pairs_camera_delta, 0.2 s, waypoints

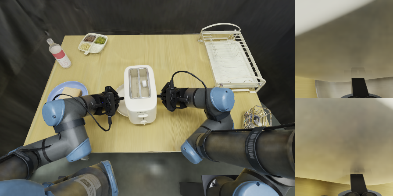R 55 -10 716, -62 -5 78, -7 -99 -12, 0. L -123 2 708, 52 -14 84, 7 99 12, 0. Camera 738, 0 -47 -88

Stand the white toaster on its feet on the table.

R: position x=-2 y=+3 z=+4 rotation rx=+0.5 ry=+0.1 rz=+0.2 grip=+1 | L: position x=+4 y=+4 z=+3 rotation rx=+0.2 ry=-0.1 rz=-0.1
